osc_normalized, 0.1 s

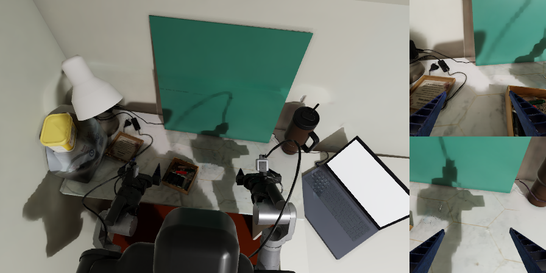R 443 -213 145, 80 14 -58, 15 -99 -3, 103. L 437 225 135, 95 -13 -27, -14 -99 -1, 103. Camera 7 -36 1162, 49 3 -87, 9 -100 2

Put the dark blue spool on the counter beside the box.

[-0.019, 0.029, -0.013, 0.009, 0.068, -0.029, -0.23, 0.020, 0.027, -0.026, 0.009, 0.068, -0.014, -0.23]
